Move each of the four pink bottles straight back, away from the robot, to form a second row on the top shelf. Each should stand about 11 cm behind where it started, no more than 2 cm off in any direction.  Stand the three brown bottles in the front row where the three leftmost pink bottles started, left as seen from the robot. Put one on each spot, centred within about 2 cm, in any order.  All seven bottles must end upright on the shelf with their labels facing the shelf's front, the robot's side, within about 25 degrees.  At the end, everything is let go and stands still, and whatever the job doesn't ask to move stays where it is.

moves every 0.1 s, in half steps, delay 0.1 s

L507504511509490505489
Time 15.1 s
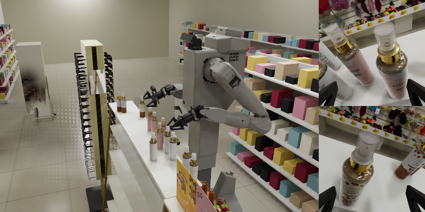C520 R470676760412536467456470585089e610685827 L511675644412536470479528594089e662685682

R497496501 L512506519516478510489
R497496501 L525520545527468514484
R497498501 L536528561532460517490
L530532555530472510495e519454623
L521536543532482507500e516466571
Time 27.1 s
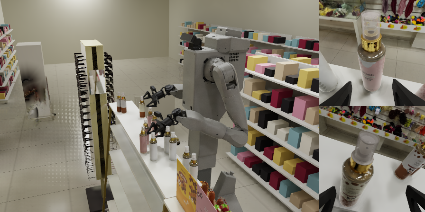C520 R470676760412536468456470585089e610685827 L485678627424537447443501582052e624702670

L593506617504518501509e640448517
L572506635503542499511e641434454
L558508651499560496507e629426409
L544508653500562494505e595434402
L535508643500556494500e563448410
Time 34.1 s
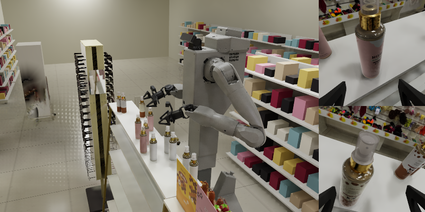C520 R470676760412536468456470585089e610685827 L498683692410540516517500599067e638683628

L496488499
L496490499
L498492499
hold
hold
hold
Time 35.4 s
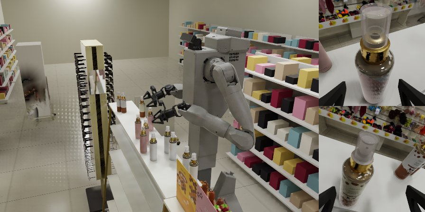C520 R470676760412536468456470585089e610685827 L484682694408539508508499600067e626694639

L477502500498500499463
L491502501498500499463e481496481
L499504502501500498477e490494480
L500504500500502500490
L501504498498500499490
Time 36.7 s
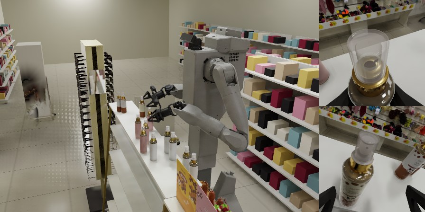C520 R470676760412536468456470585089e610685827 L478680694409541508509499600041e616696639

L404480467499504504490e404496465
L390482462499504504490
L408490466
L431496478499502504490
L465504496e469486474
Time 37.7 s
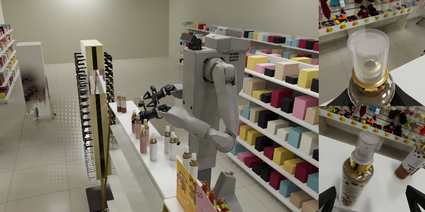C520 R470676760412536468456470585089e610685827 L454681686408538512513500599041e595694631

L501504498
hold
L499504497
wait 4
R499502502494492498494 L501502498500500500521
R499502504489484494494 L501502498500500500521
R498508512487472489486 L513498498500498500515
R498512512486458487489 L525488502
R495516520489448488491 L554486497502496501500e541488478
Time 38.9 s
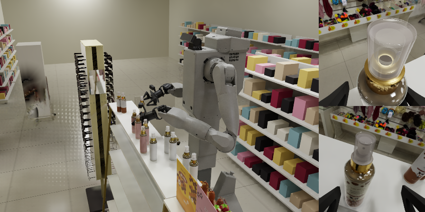C520 R470676760421536450442482579075e607683832 L454682685409539510512500599059e597694630

R493518521494442487500e431470590 L572484487502490501500e561484477
R491520520498438489500 L599470471499482502500
R485518520501438492500 L619464463502478501500
R480510516502432494500e367460591 L628456455503484497500
R478510520503426492500e346454589 L634452445504488495500e631454478
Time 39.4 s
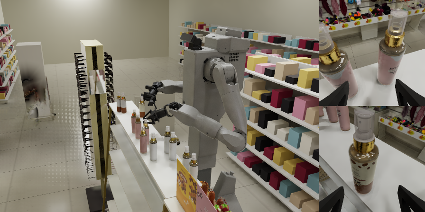C520 R470680764458539418410494543069e590676853 L474676678408539498498500600060e612690627

R473508524503426492500e340450578 L624450429500502494500e635412435
R471506524503424491500e335446568 L622452428501516492500e640360394
R474504521505436491500e346446554 L612458429499526489500e633320368
R474500519506448494500e369450541 L602460432498532489500e628290364
R478496516505468498500e415464526 L592462437498538489500e620288381
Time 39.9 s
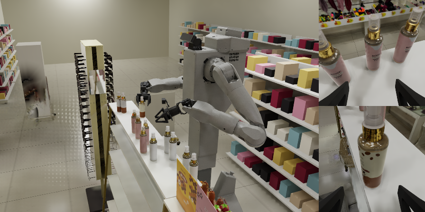C520 R468683766502540408400500498069e565669865 L492669663410543499498500600060e634676616

R482494511502488501500e458482511 L586464441499540489500e620298410
R493494502 L586466437499544489500e629320445
R504502499 L588466429499548489500e635350483
R505502498 L595470410499544491500e648380524
R504502499 L603476392499538491500e656406558
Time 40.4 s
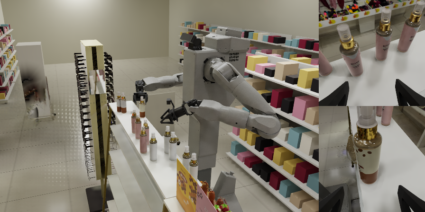C520 R464682768510542410401500489069e554665868 L500666654411546508509501600060e647660609

R504502499 L618494355500516494500e677444619
L633514318499492496500e685476674
L650536287500468500500e686504726
L664556267501450504500e674524766
L671566263499442508500e652534777
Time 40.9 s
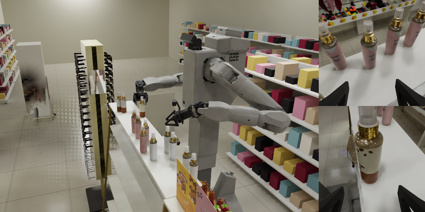C520 R465682768510541410401500489069e555665868 L507664639411544510511500599060e662658620

L676574261499438510500e624542782
L670570279497444509500e596546766
L663568298497450509500e570550749
L644560336498458506500e554540709
L622552373499466504500e540530671
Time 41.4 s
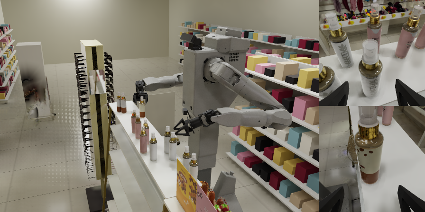C520 R465682768510541410401500489069e555665868 L519670617408539494494499600060e674663643

L597542409499474502500e529520631
L570530444499482502500e519512591
L538516475500490500500e510504550
L509502499
L495492509
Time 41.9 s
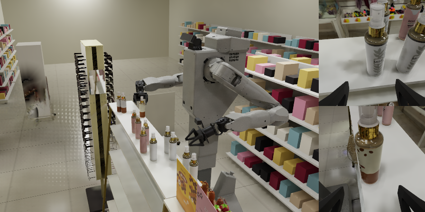C520 R465682768510541410401500489069e555665868 L534677602410539480479500598060e679667663

L495492509
L497492508
L499494504
hold
hold
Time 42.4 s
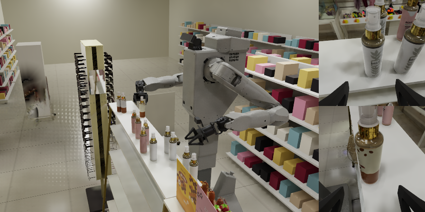C520 R465682768510541410401500489069e554665868 L534676603410538481480500598060e679666663

hold
R502500477
R504500457
R508498433
R505488424
R503486437
R499488455
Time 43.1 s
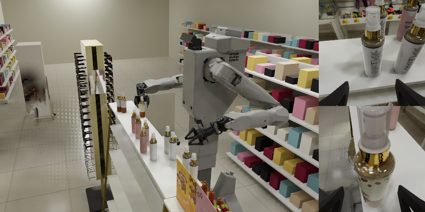C520 R468683755512541409401502488069e551668865 L534676603410538481480500598060e679666663

R493492478501502504461
R492492493501502504461
R496496499502502501477
R496498501502502501490
R497498501500500500490
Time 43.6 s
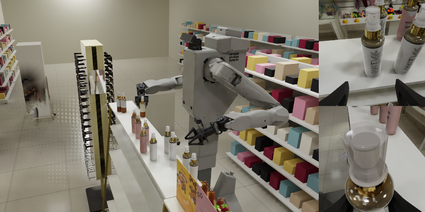C520 R468683751511541409401501489041e549669864 L534676603410538481480500598060e679666663

R498498499500500500490
R499484491
R500468483
R509464448
R517464419
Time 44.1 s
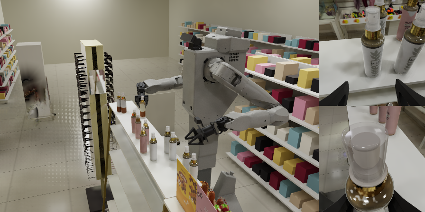C520 R468681748510543410401502490041e548671862 L534676603410538481480500598060e679666663

R522474395
R519478384
R519480378
R522478374496500505490
R522478376496502505490
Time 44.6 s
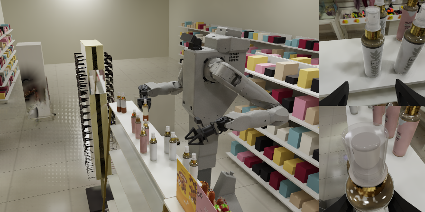C520 R475679722511544411401503489041e539680850 L534676603410538481480500598060e679666663

R521476378495502502490
R523478379
R521480378495502502490
R521482378
R523484379
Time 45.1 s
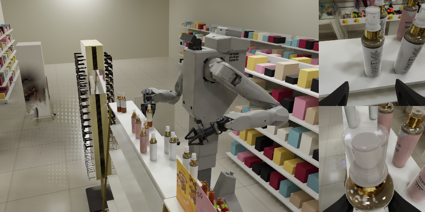C520 R482678692509543410400501491041e531693826 L534676603410538481480500598060e679666663

R523484379496502501490
R523484379
R526484378496502501490e480518393
R528484376e482512392
R525484379497504501490
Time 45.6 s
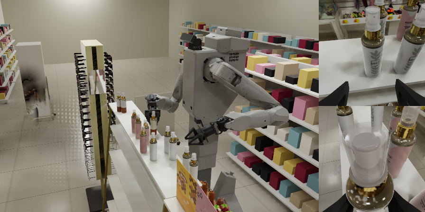C520 R490679662507543410400502493041e528700800 L534676603410538481480500598060e679666663

R526484378497506501490
R529490381
R534494385496502499490
R522506412
R517514434497504501490
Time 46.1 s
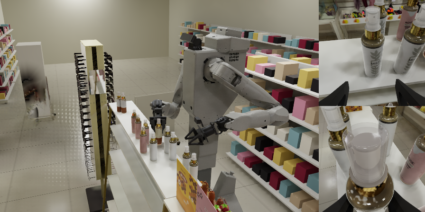C520 R497679634504543410400501496040e530702776 L534676603410538481480500598060e679666663

R506518464
R500522483
R499512496
R498504499e492498506
Re492498506
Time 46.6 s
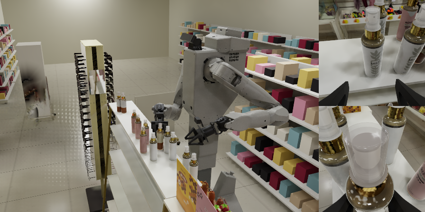C520 R498682627502542409400500498040e532702769 L534676603410538481480500598060e679666663

hold
hold
hold
R500502500500500500522
R500502500500500500522
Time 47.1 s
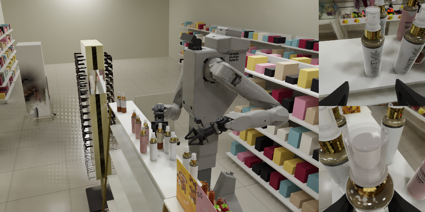C520 R498682627502541409400500498043e532702770 L534676603410538481480500598060e679667663

R500500513500500500515 Le475538536
R498498523 Le464552549
R495498551498502499500 L488498515502498501505
R492498573496504499500 L478500539501504496505
R482504608494510498500 L461502575501512490500e466538518
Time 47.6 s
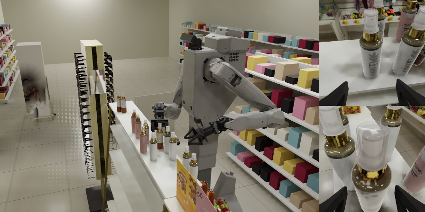C520 R497681633501540408400499499061e533702776 L532676605409538482480499598062e674673668

R477508627494514498500 L450500595501516490500e456546517
R476508638494518498500 L436490611502518494500
R474510637494518500500 L434492617500518494500
R474508635494518500500e557488623 L434494617498520495500
R472508636496518499500 L432490616497522497500
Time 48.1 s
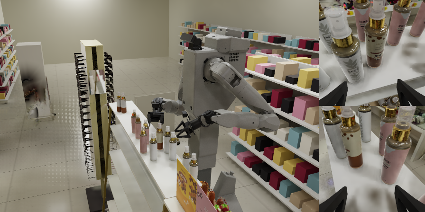C520 R489680664488534407401500513061e544703802 L519678632411546496494498600063e667679667

R471506638498518499500 L433490614496524499500
R472504636498518499500 L433488614497524503500
R475508633501518498500 L432490612496524505500
R474508635503518499500 L432492612498524506500e418540455
R474506635503518499500 L430492611498524506500e408542455
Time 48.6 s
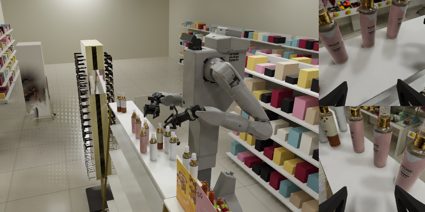C520 R479679698472532409404500529061e557697828 L503677665412545514515498599063e654688659

R476506636503518497500 L428496609496526505500
R477508638503518497500 L423492611496526505500
R476508638503518497500e572446572 L419490618498524506500e375550495
R489508593503512497500e553460548 L441488579498516506500e407534493
R490508596504512495504e556462541 L435490590498518506505e398534503
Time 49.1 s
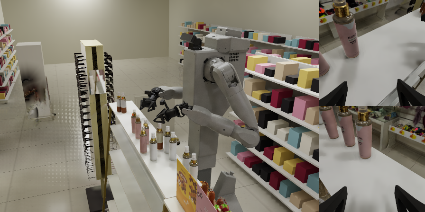C520 R470679729458533415410499544061e571686846 L490679692416543532534498594063e634696652

R498504561501508496504 L454490554497512503500
R486504584503512499500 L445488568499514504500
R486504607501514496500 L433490595498518506500
R472502641503524497500 L421494623499522504500
R486512633502522494500 L411484617500520506500
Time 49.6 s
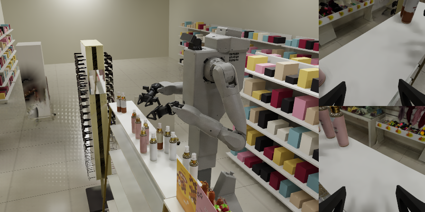C520 R465677754449535422416498554064e583678853 L478681713420542543547498588067e614701654

R487512629500520494500 L410482619501520509500e363516535
R483512636502522494500 L409482617501518509500e368508539
R482508638503522497500e557502471 L409484617501518509500
R486508624501520496500e548516459 L405482615505518510500
R487508618499522496500 L406478618506518513500
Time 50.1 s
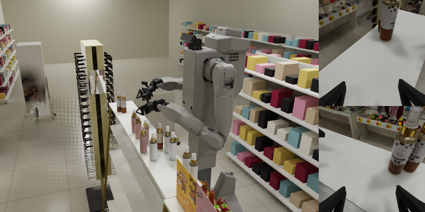C520 R460677787437538433427499568064e597673854 L459682742426538556560498580067e587704663

R489506587499516497500 L413482610504516512500
R493500563501510498500e509520474 L418482603504514512500
R500504530e505528466 L437480578505510510500
R498504512 L454480558503508510500
L477478535500506506500
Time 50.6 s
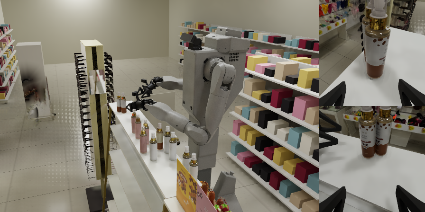C520 R458678804431540440434500575064e602676847 L441682764429528565567498574067e568703675

Re499506491 L490486516497504503500
Re501506492 L495486509
L495486509
L495484509
L495484507
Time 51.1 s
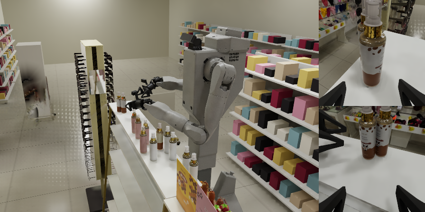C520 R458677804431539439434500575064e601678846 L440681767429526566568498574067e567702677

L496488505
L497492503
L499496502
hold
hold
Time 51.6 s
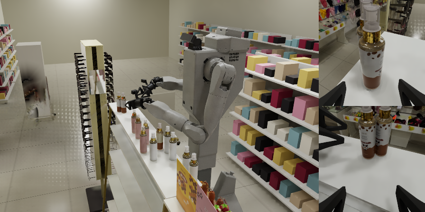C520 R458678804431539439434501575064e601678845 L440680767430526566568500573067e565702677

hold
L497498503494502494500
L492498506489502488500
L483490513484506484500
L476488519479510480500
L467490527491512495500e427468485
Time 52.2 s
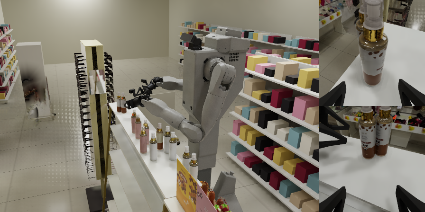C520 R458678804431539439434501575064e601678845 L438681768435541565570499571067e559699678

L461492533507512509500e448474480
L464510530514508515500
L465526522514502513500
L474520527512500508500
L481512531507500505500
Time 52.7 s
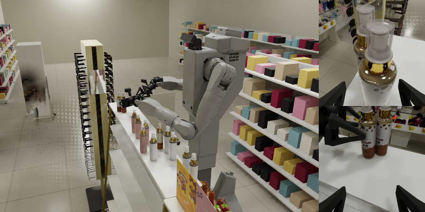C520 R458678804431539439434501575064e601678845 L429681775437531571575500566067e549695677

L491500525504500501463
L500498513502500501463
L501500503502500501477e494496487
L503504499500500500490e494496485
L499502496499500502490
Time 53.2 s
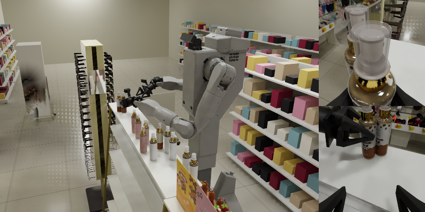C520 R458678804431539439434501575064e601678845 L427681780437528573575499566041e548694680

L499502497500500500491
hold
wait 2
L508488490
L516472478
L534468446499504502490
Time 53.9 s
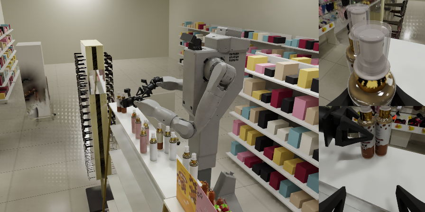C520 R458678804431539439434501575064e601678845 L428681779437529572576500566041e548694677

L548468422501508503490
L561486398500506500490
L563500386498502499490
L568506388
L570504391
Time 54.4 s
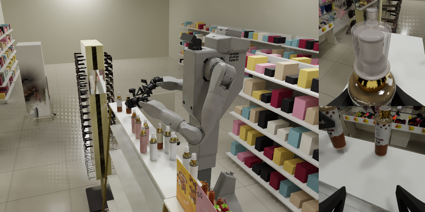C520 R458678804431539439434501575064e601678845 L441675757440529575578500562040e558696659

L566504389
L566504389500498500490
L566502389500494500490
L566504389500492500490
L565506391500490500490
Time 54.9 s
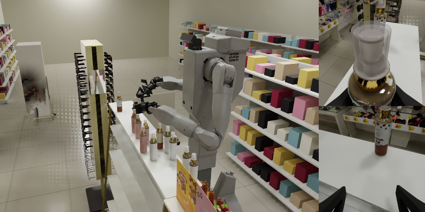C520 R458678804431539439434501575064e601678845 L456675728438529573576500565040e579695638

L565506393500490500490
L566506394500492500490
L568506395500492500490
L569506393500494500490e613458448
L571508400500496500490e609452453
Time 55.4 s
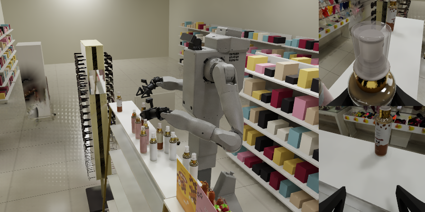C520 R458678804431539439434501575064e601678845 L471675700431528567570500571040e603688622

L548508441
L549508443501498498490
L533500459
L538500445
L533504459
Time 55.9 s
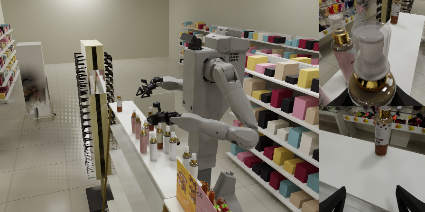C520 R458678804431539439434501575064e601678845 L481675682429528565568500573040e622678613

L540504446500498500490
L534504457
L539502450501498498490
L536504457e548466491
L539508450e553466495
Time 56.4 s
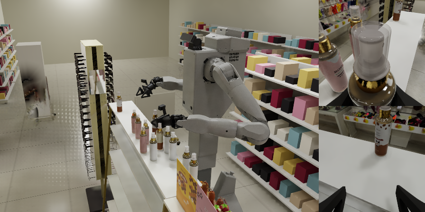C520 R458678804431539439434501575064e601678845 L489675669428528564566500575040e633668608

L535510461502498501490
L537514456
L533514459
L532522456
L532530456501498498490
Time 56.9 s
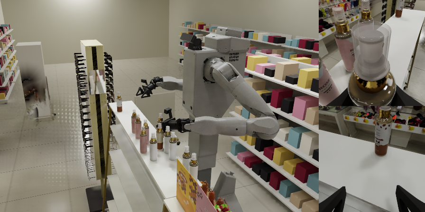C520 R458678804431539439434501575064e601678845 L497676657427528563565501576040e644661607

L523534470
L514536490
L506516502
L502506501
hold
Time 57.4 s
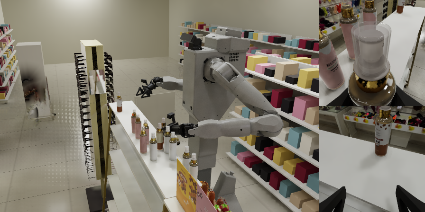C520 R458678804431539439434501575064e601678845 L500681651427527562565501576040e648658608

hold
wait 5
R483502494500498500500 L502502501501500498518
R465506486499494502500 L502502501501500498518
R433510473499492502500 L510500491500500500513
R411508465501490503500e392530511 L519494481
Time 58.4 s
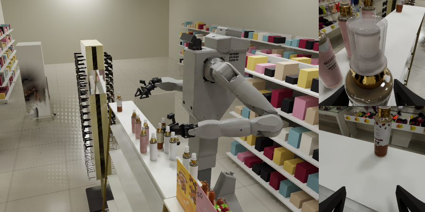C520 R454680802433539437433502574064e596679846 L501682652427528563565500576055e649658608

R401504463501490503500e382528510 L546496465
R399500463501492503500 L568500456
R419500470501494503500 L589498440e584486563
R441494482 L601496427e591502587
R468494495 L585494432e572516586
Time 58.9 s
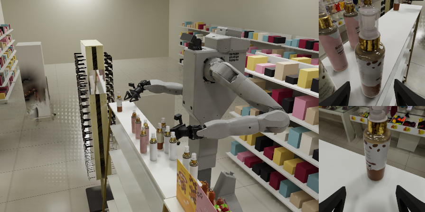C520 R433682793437539433427501568064e573684848 L512679642428528563566501575056e659654613

R489500501 L561500445e545522571
L526502475
L504498495
L497492501
L497492501
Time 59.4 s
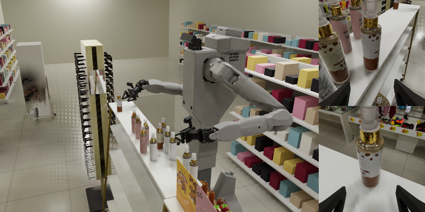C520 R431681793437538433427500569064e569685848 L523680633427528562565499576056e668658625

L497494501
L498494499
L498496499
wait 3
R484500484
R469500468
R454496448500498500500
